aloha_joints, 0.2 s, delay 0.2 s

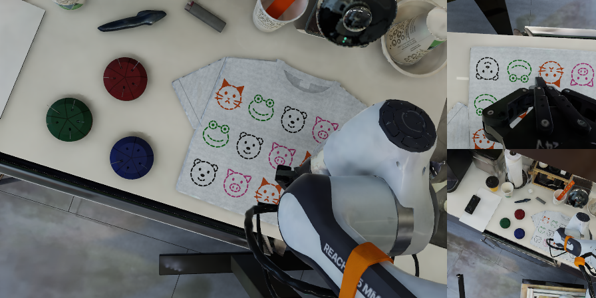R joints -8 9 13 -146 5 138 16, 368 50 230, -31 7 -95, 28 96 -2, 2. Camera 439 300 1010, 1 -15 -99, 1 -99 15
[-0.137, 0.159, 0.219, -2.552, 0.086, 2.417, 0.278, 0.02]

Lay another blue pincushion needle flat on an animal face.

[-0.175, 0.209, 0.191, -2.555, 0.120, 2.417, 0.215, 0.00]
